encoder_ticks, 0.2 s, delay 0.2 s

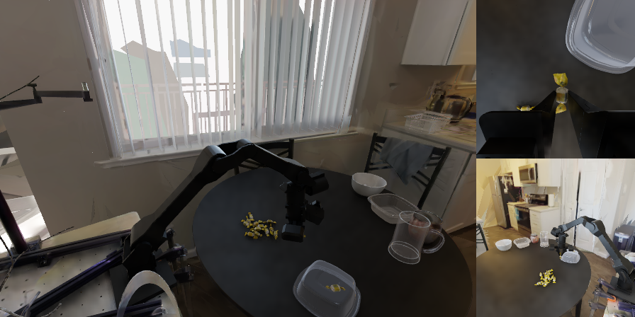R joints -13 136 105 -52 1 41, 468 -107 104, 12 -5 -99, -80 -59 -7, 12. Camera -38 -506 644, 52 76 -39, 83 -56 1
1905,3601,3244,1461,2059,2515,12

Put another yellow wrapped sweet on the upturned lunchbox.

1753,3654,3339,1444,2063,2151,0
